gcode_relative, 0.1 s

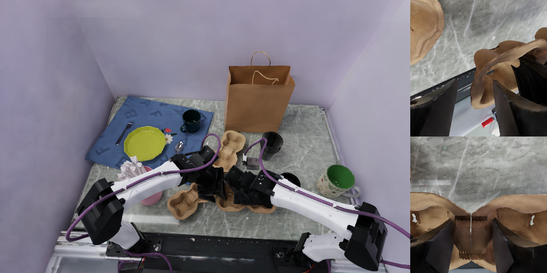R 170 -95 112, 42 -1 -91, 0 -100 1, 46. L 165 3 118, 3 -53 -85, 0 -85 53, 49. Camera -120 39 935, 56 3 -83, 5 -100 0

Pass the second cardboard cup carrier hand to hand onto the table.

T1 G91 G1 X0.0 Y0.0 Z0.0 A0.0 B0.0 C0.0 S34.9
T2 G91 G1 X-0.4 Y-0.1 Z0.0 A0.0 B-0.1 C-0.2 S32.1
